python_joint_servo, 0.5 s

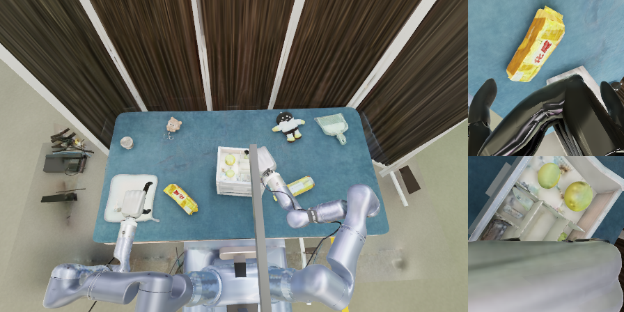R joints 62 -72 20 -122 -29 70 -67, 448 -68 269, 20 31 -93, 81 49 33, 67, tips -12 89 127, -25 144 141, -26 84 88, -42 83 81, -55 84 64. L joints -11 -69 -1 -97 85 82 8, 331 366 179, 32 -52 -79, 90 -10 43, 104, tips 31 70 134, 44 161 135, 36 81 79, 48 81 65, 66 80 60. Camera 60 36 1229, 40 -3 -92, -2 -100 2
right.servo_j([1.087, -1.264, 0.356, -2.131, -0.511, 1.230, -1.165])
right.gripper.move(0.067)
right.move_thumb(-0.012, 0.089, 0.127)
right.move_index(-0.025, 0.144, 0.141)
right.move_middle(-0.026, 0.084, 0.088)
right.move_ring(-0.042, 0.083, 0.081)
right.move_little(-0.055, 0.084, 0.064)
left.servo_j([-0.184, -1.198, -0.019, -1.686, 1.476, 1.434, 0.142])
left.gripper.move(0.104)
left.move_thumb(0.031, 0.070, 0.134)
left.move_index(0.044, 0.161, 0.135)
left.move_middle(0.036, 0.081, 0.079)
left.move_ring(0.048, 0.081, 0.065)
left.move_little(0.066, 0.080, 0.060)

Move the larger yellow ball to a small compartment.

right.servo_j([1.279, -1.364, 0.421, -1.968, -0.314, 1.193, -1.211])
right.gripper.move(0.068)
